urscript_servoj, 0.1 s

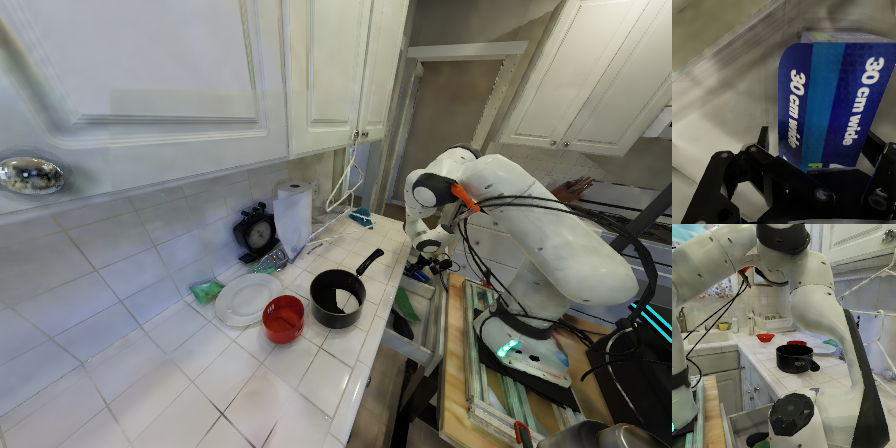R joints -3 58 -34 -129 120 150 -108, 273 -341 -158, 18 -11 -98, 50 87 -1, 88. Camera 321 561 584, 39 -76 -51, -87 -49 7
servoj([-0.0508, 1.0049, -0.5974, -2.2542, 2.0899, 2.6178, -1.8850])
rq_move(0)

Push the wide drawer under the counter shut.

servoj([-0.0390, 0.9648, -0.6092, -2.2879, 2.0667, 2.6226, -1.8832])
